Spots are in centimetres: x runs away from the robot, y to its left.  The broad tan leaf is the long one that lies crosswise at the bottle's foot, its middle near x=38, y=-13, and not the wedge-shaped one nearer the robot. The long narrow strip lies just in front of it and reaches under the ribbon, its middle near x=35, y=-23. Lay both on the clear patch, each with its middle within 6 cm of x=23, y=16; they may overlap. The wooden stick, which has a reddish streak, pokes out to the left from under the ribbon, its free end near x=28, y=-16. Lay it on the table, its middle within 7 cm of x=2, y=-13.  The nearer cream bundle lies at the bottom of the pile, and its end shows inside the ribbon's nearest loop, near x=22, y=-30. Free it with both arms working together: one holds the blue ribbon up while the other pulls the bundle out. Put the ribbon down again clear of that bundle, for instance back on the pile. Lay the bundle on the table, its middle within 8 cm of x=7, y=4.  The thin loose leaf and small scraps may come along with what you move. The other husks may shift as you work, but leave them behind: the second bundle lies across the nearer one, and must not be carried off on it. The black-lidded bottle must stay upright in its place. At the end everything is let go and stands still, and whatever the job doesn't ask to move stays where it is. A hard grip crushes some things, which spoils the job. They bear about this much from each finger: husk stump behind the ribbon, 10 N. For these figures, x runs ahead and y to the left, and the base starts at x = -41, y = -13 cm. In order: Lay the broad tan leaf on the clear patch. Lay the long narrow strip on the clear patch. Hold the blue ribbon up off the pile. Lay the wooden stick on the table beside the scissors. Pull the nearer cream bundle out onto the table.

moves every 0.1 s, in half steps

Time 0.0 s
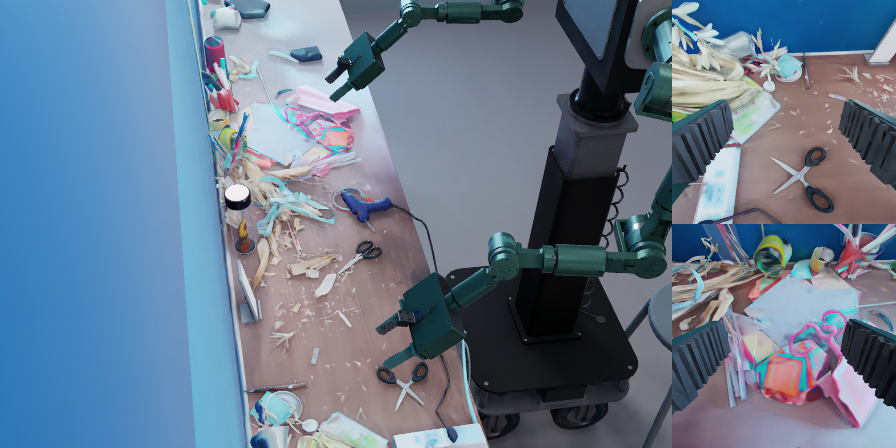C543 R496843756429570491486498599080e619790775 L523841525428568491487500599080e649789538 E500563

R509500495 L511500495 B504498498
R516498488 L527506495 B509496498
R520498486 L531508496 B513494498
R520498486 L531508496 B517493497
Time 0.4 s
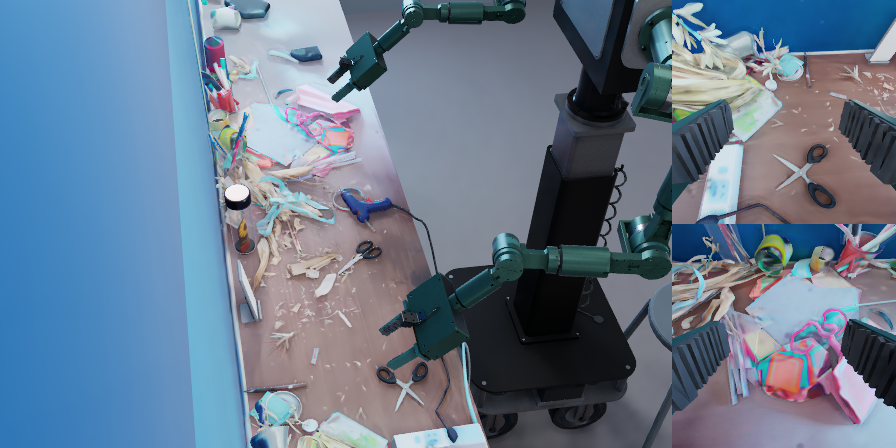C543 R497843755429570492486498599080e620790775 L525841524427568490487500599080e650789538 E500563

R518498486 L531508494 B518492497
R518498486 L531508494 B518492497
R518498486500498502500 L531508494500498498500 B518492497
R520498486 L531506494 B517492497
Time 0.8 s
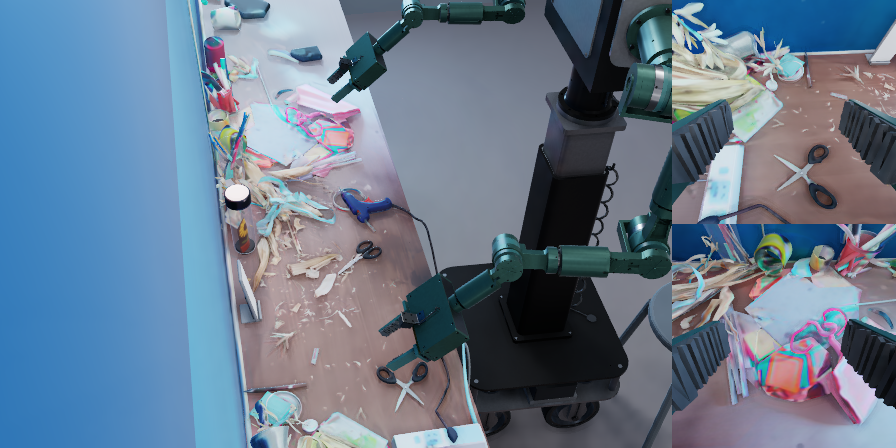C543 R497844755429570492486498599080e620790775 L525841524427568490487500599080e650788538 E500563

R520498486 L531506494 B517492497
R518498486500498500500 L531508496 B517492497
R518498486 L531508494 B517492497
R518496488 L531508494 B518491497
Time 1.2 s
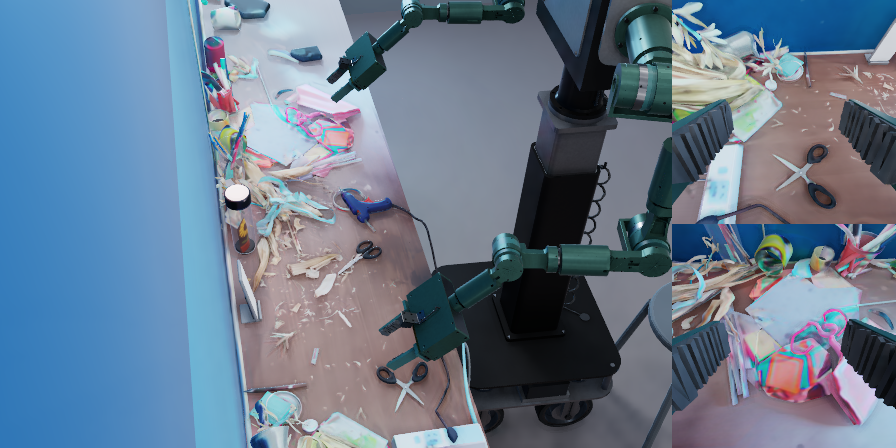C543 R497843755429570491486498599080e620790775 L525841524427568491487500599080e650787538 E500563

R520498488 L531508494 B518491496
R520498486 L531506494 B518491497
R520498486500498502500 L531506493500498498500 B518492497
R518498486 L531508493 B517492497
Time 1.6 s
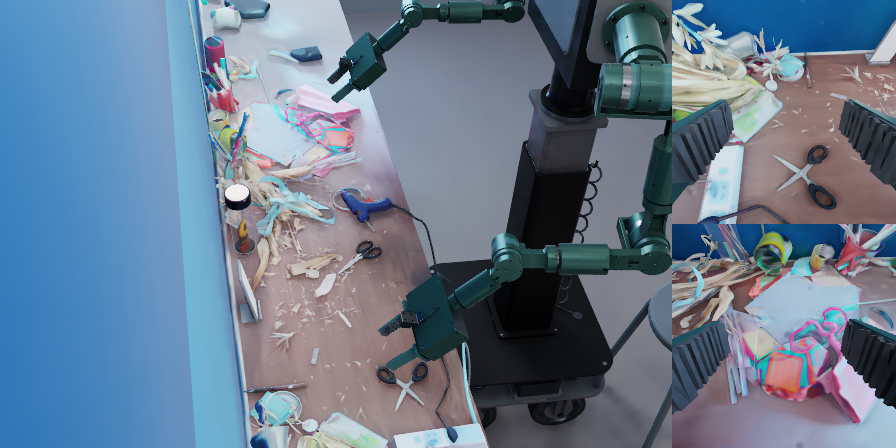C543 R497844756430571491486498599080e620789775 L524841524427568491487500599080e650786538 E500563

R518498486 L531508495 B517492497
R520496486 L531508495 B517492497
R520498486500498502500 L531506493 B518492497
R518498486 L531506493 B518492496
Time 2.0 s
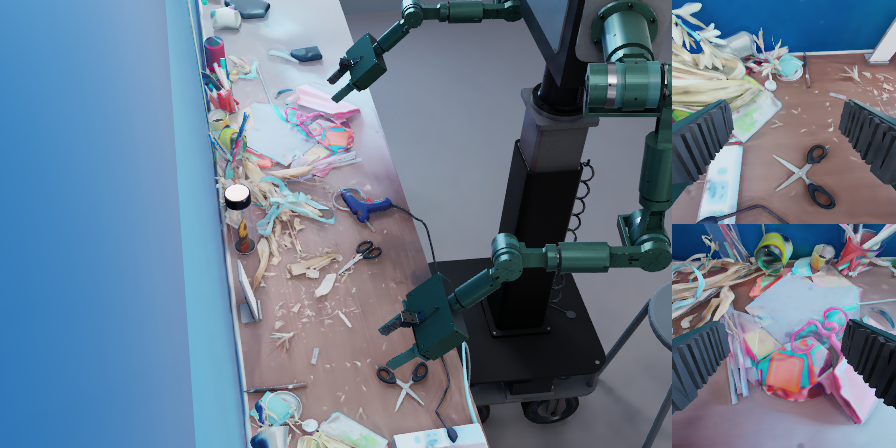C543 R497844755429570491486498599080e620788775 L525841524427568491488500599080e650784539 E500563

R517496488 L531508493 B518492496
R518496486 L531508493500498498500 B518492497
R520498486502498500500 L531506493 B517492497
R520498486 L531506493 B517492497
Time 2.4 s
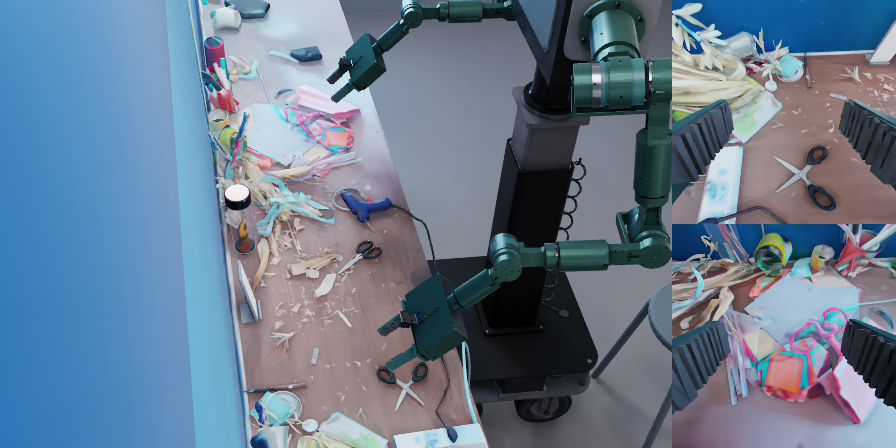C543 R497844756430571492486498599080e619788775 L524841524427568491487500599080e649783539 E500563

R517496488 L531508495 B517492497
R519496488 L531508493 B517492497
R519498486 L531506493 B518492497
R517498486500498502500 L531506493 B518492497
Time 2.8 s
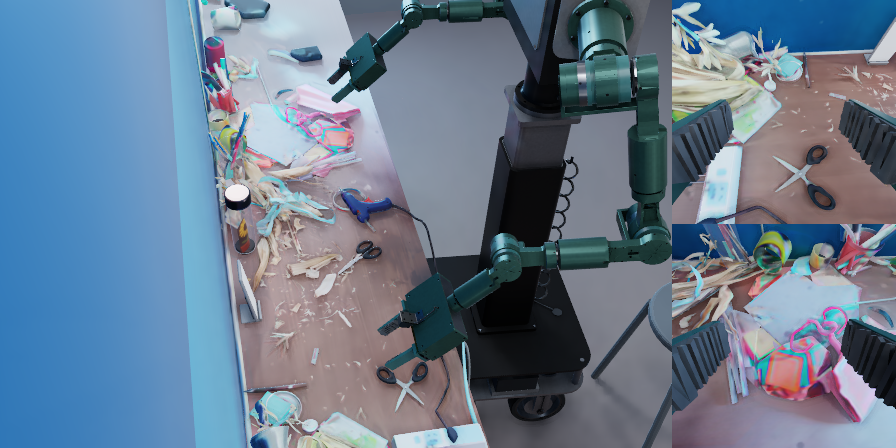C543 R497844756430571492487498599080e620787775 L524841524427568491488500599080e649780540 E500563

R517496486 L531506493500498498500 B518492497
R519496486 L531506493 B518491497
R519498488 L531508493 B518491497
R517496487 L533508493 B517491497
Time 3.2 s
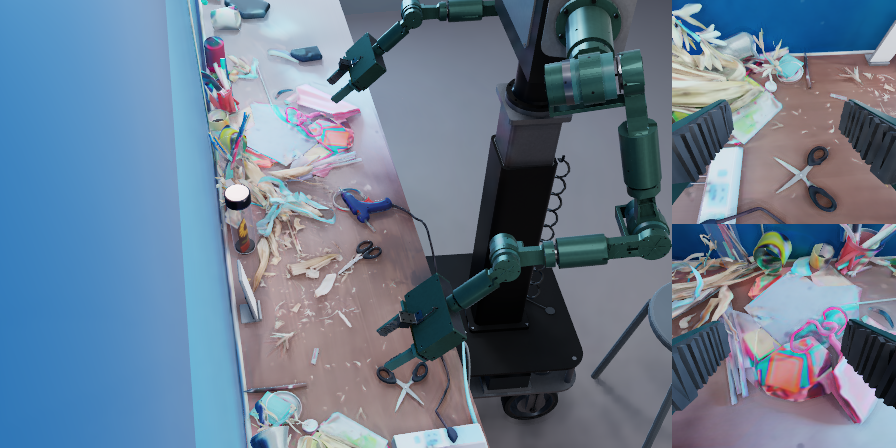C543 R497844756430571492487498599080e619785775 L524841524427568491488500599080e648778540 E500563

R517496485500498502500 L533506493 B517492497
R517496485 L531506493 B517492497
R519496488 L531506493 B518492497
R519496488 L533506493500498498500 B518492497
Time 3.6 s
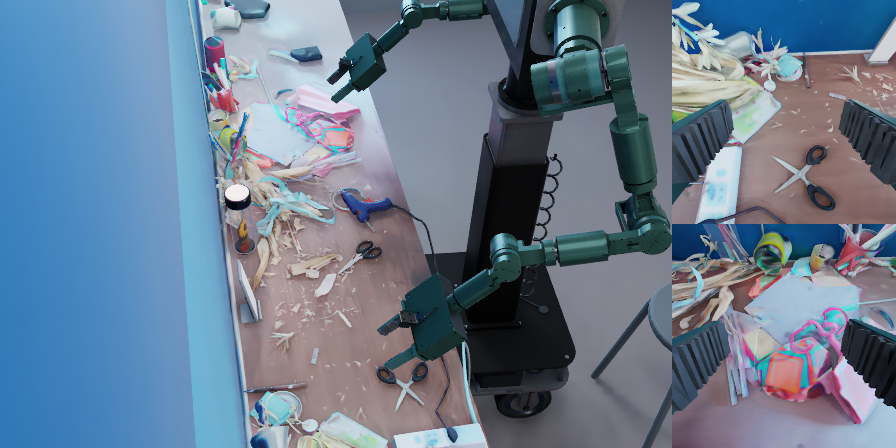C543 R497844756430570492487498599080e619784775 L524841524427568491488500599080e647775541 E500563

R517496487500498500500 L533506493 B518492497
R517496487 L531508494 B518492496
R517496485 L531508494 B518492496
R519498485 L531506492 B517492497
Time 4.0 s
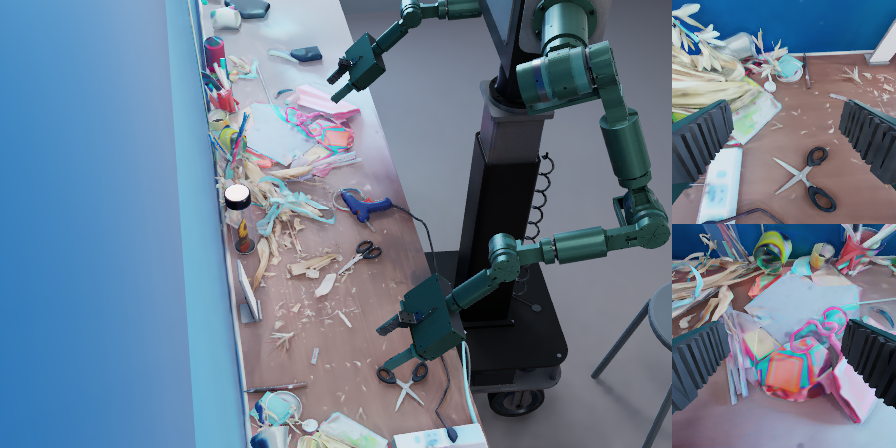C543 R497844756430571492487498599080e619782775 L523841524427568491488500599080e646772542 E500563

R519496487500498502500 L533506492 B517492497
R519496487 L533506492 B517492497
R517496487 L531506492500498498500 B518492497
R517496485 L531506492 B518492497
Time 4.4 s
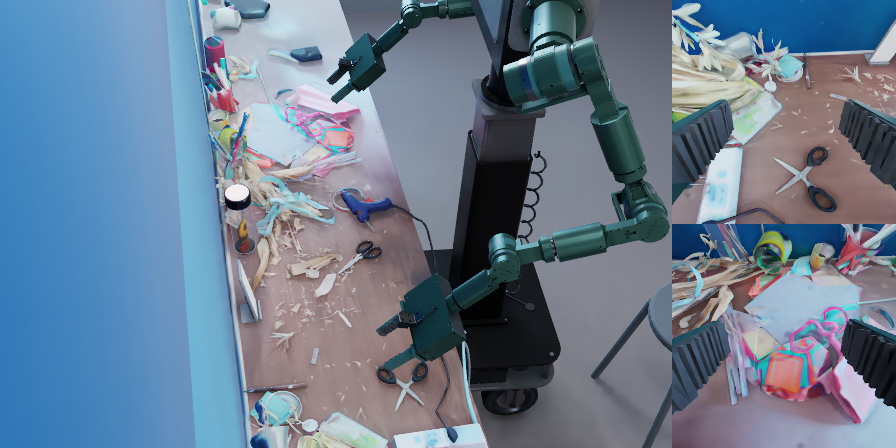C543 R497844756430571492487498599080e618780775 L523841524427568491488500599080e645768543 E500563

R519496485 L533506492 B518492497
R519496487500498502500 L533506492 B518492497
R517496487 L531506492 B517492497
R517496487 L531506492 B517492497
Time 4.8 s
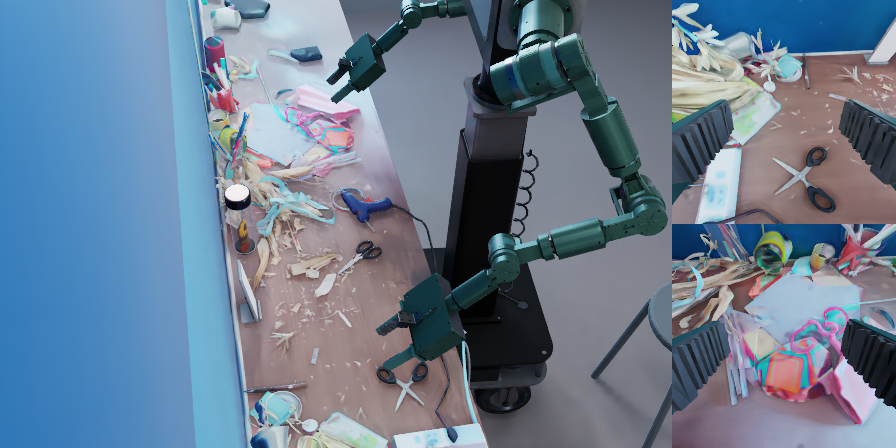C543 R497844755430571492486498599080e618778775 L523841525427568492488500599080e643765544 E500563

R517496487 L533506492500498498500 B517492497
R517496487 L533506492 B518492497
R519494487500498502500 L532506494 B518491497
R519494485 L533504492 B518491497
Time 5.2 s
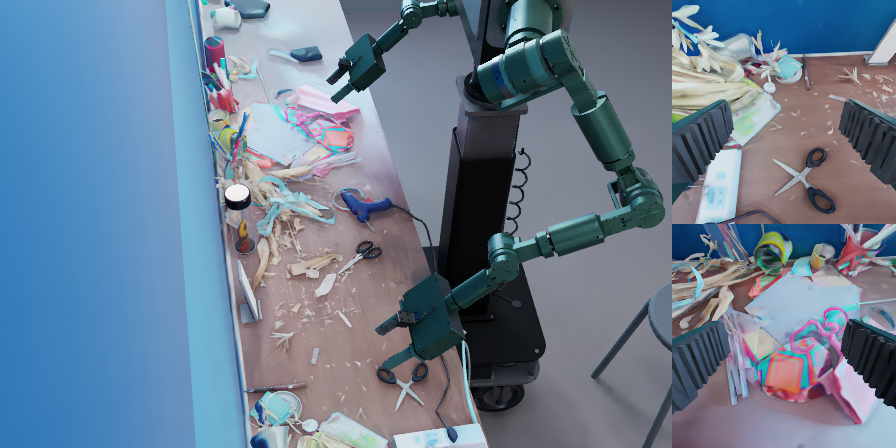C543 R497844755430571492486498599080e618775775 L523841525427568491488500599080e642761545 E500563

R517496487 L531504492 B518491497
R517496487 L531506492 B518492497
R519496487500498502500 L532506492498498498500 B518492496
R519496487 L532506492 B517492497
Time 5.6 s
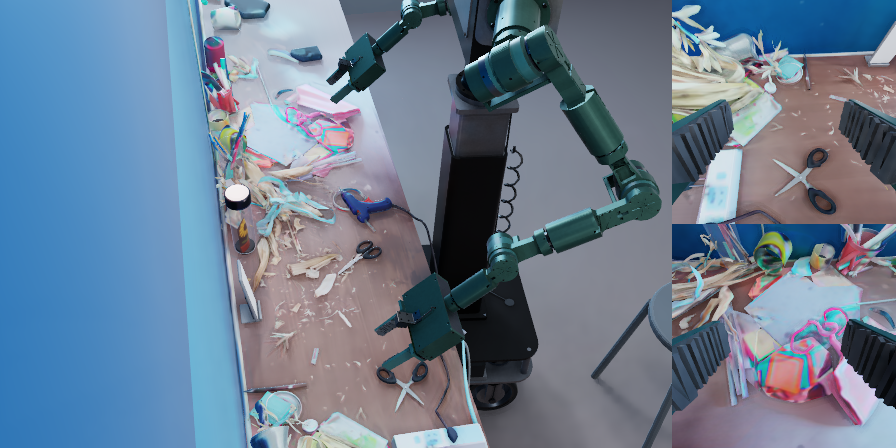C543 R497844756430571492486498599080e617773776 L523841524427568491488500599080e639758546 E500563

R517496487 L532506492 B517492497
R517494487 L532506492 B517492497
R517494487500498502500 L532506494 B518492497
R517496487 L532504491500498498500 B518492496
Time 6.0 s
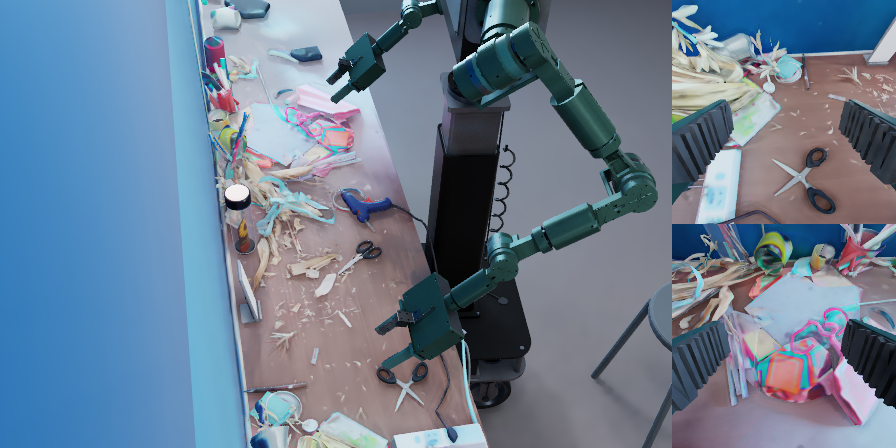C543 R496844755430570492486498599080e616770776 L523841525427568491488501599080e637754547 E500563

R517496487 L532504491 B518492496
R519496487 L532506491 B518492497
R519496487 L532506491 B517492497
R517494487500498500500 L532504491 B517492497
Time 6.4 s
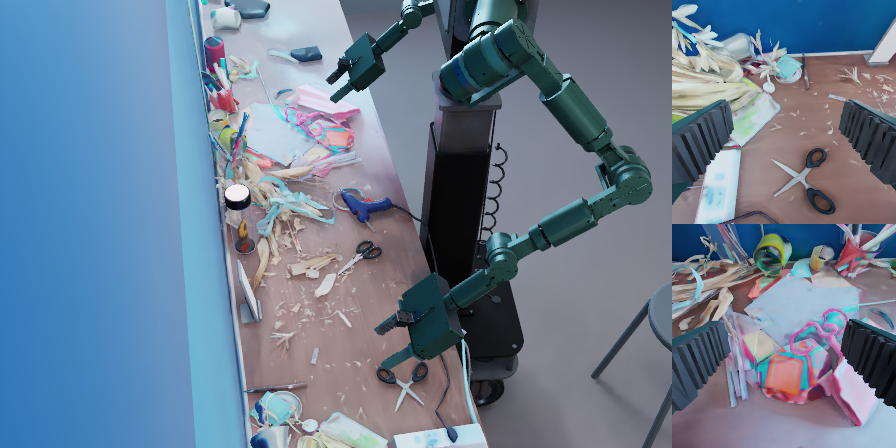C543 R496844755429570492486498599080e615767776 L523841525427568491488500599080e634750549 E500563

R517494487 L532504491 B518492497
R516496487 L532506491500498498500 B518492497
R516496487 L532506491 B518492497
R508494492 L520504497 B513494498
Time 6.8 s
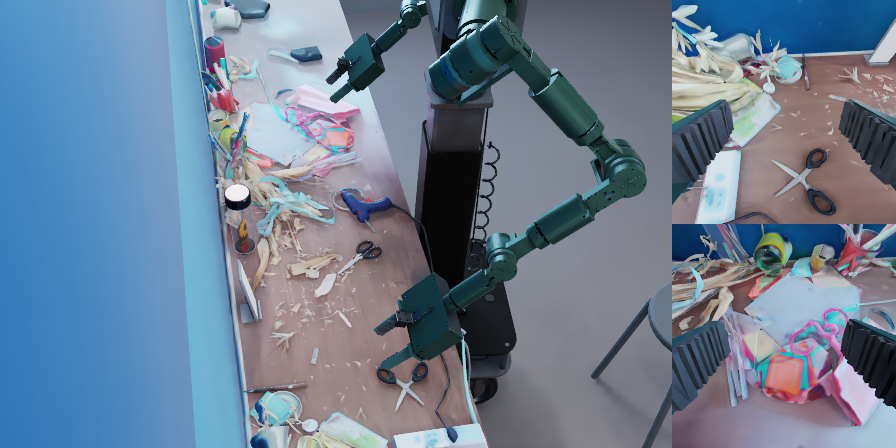C543 R496844756430571492486498599080e613765776 L522841525427568491488500599080e631747549 E500563

R500494496 L510504500 B508496498
R498496496 L506504500
R498496498 L506504500
R498494498 L506504500
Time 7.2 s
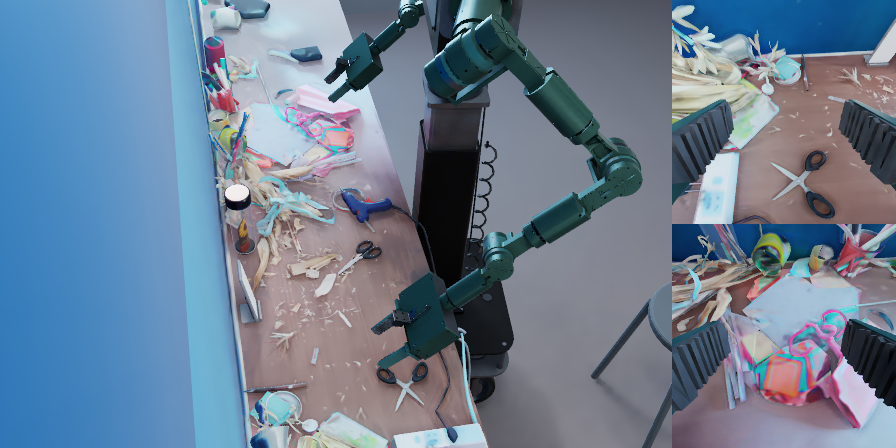C543 R495844756430571492487498599080e612764776 L521841525428568491489500599080e629747550 E500563

R498494496 L504504500
L496504512500506498500
L485504524498512498500
L469508549494524494500
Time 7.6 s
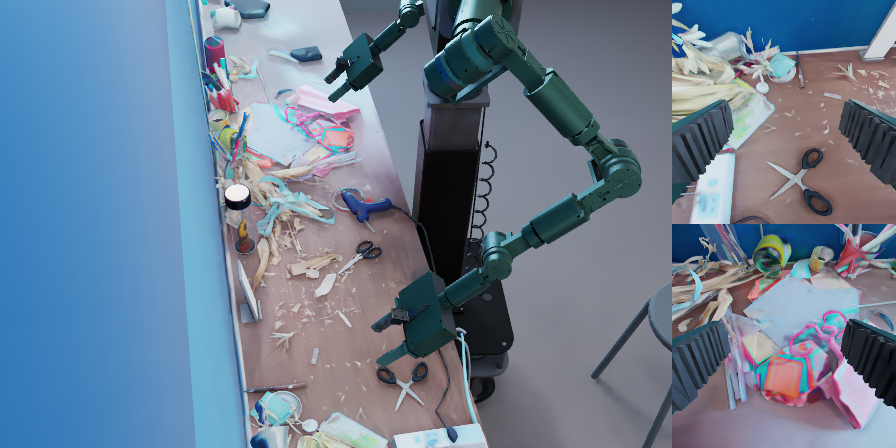C543 R495844756430570492487498599080e612764776 L520843529429570495495501600080e627747547 E500563

L456514571492536490500
L446516584490544488500
L437516594488550488500
L433516598488552488500
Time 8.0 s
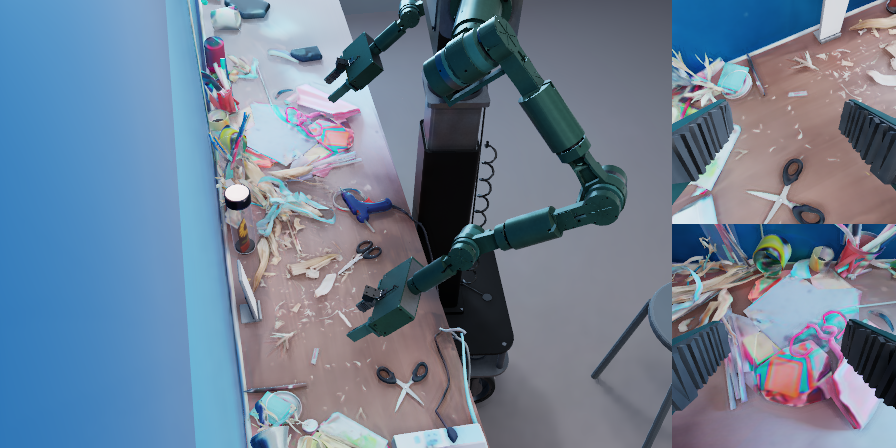C543 R495844756430570492487498599080e612764776 L508846549438577513529508595080e614751532 E500563

L435518600488552486500
L433516600488552488500
L433516596488552488500
L431516596488552488500
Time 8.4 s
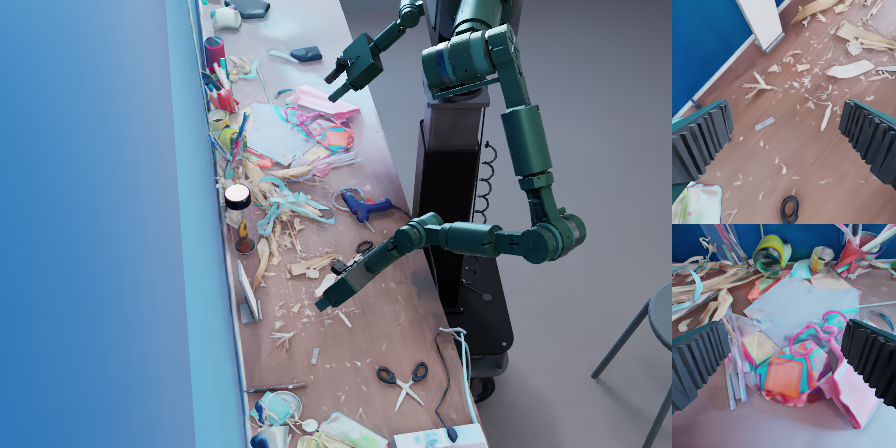C543 R495844756430570492487498599080e612764776 L495851572455585528565510575080e584758517 E500563

L429514594490552488500
L429514598490550488500
L427516596488548490500
L425520598490544492500
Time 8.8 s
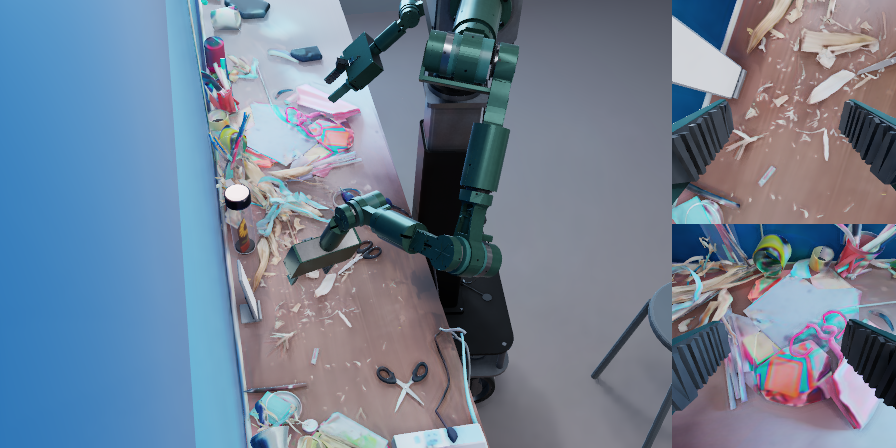C543 R495844756430570492487498599080e613764776 L483855589473590534587508548080e550763516 E500563

L423522598492540496500
L427526596494536498500
L427532592494532500500
L434530582494526502500
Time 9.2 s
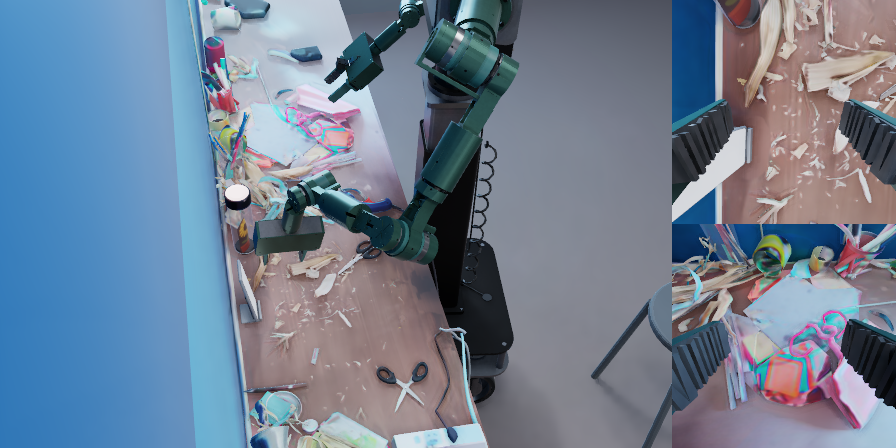C543 R495844756430570492487498599080e613764776 L466862611486593533598508519080e523770536 E500563

L444526572496522502500
L462518553498516500500
L477512533498508500500
L490506514
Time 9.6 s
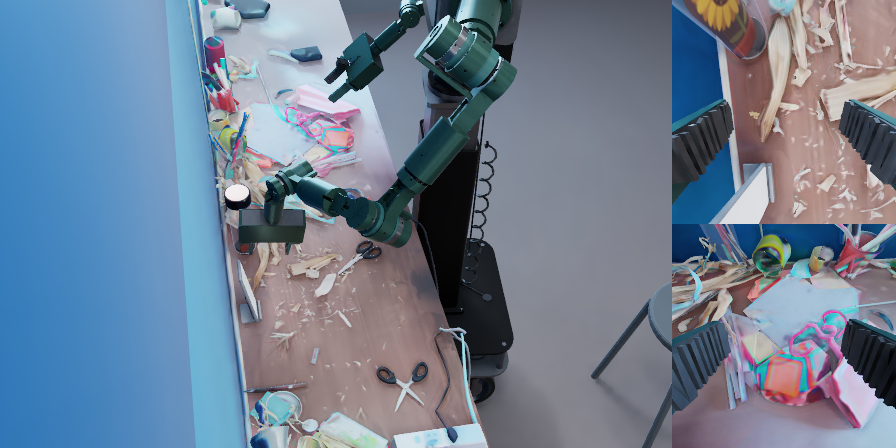C543 R495844756430570492487498599080e613764776 L459866621489594533599509508080e514771549 E500563

L498500504
hold
hold
hold
L494512502498504502462
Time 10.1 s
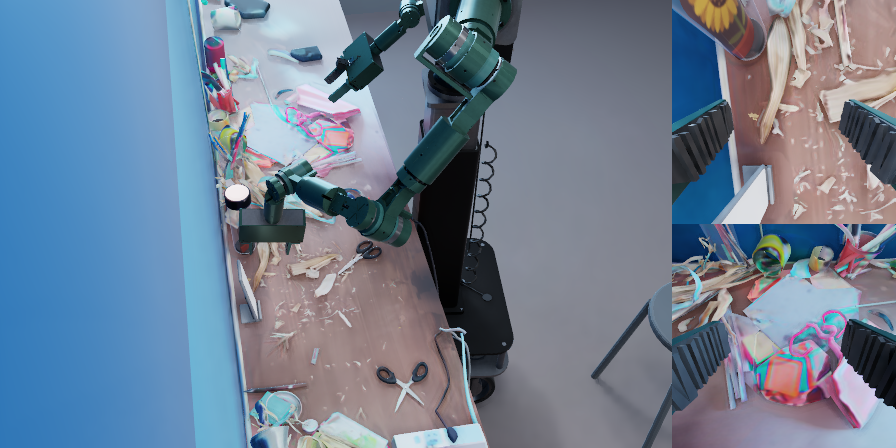C543 R495844756430570492487498599080e613764776 L459867621489594532599509507075e513771550 E500563

L490524504496508502462
L484542506492510502472
L476554509488514504483
L480550513492512504494
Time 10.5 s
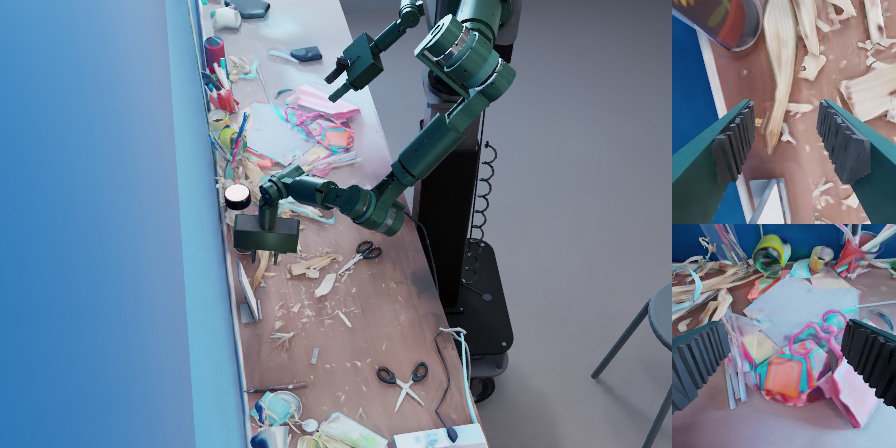C543 R495844756430570492487498599080e613764776 L455877622489596527599512498045e510772560 E500563

L488542516496506502500
L494536510
L496528512
L498522508
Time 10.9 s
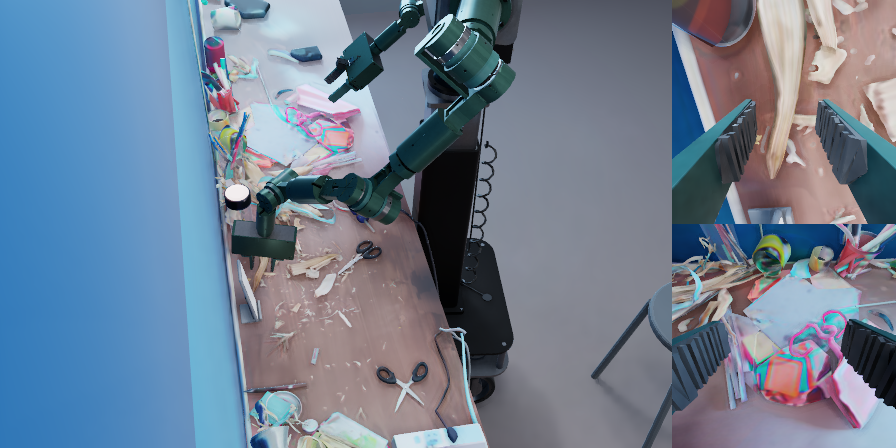C543 R495844756430570492487498599080e613764776 L453884624490596526599512496044e509773569 E500563

L500516508
L500508504500500500460
L500502502500500500460
L498500502500500500467
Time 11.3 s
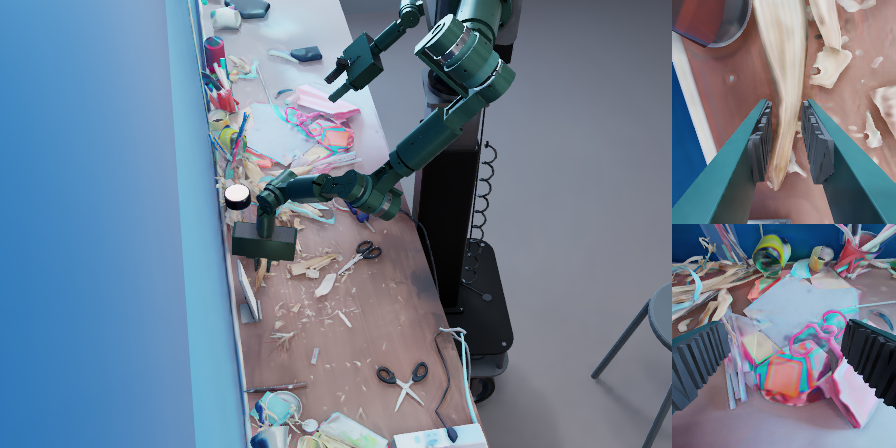C543 R495844756430570492487498599080e613764776 L453886624490596526599512496020e509774572 E500563

L498500500500500500478
L500500500500500500484
L500500500500500500484
L500500500500500500484
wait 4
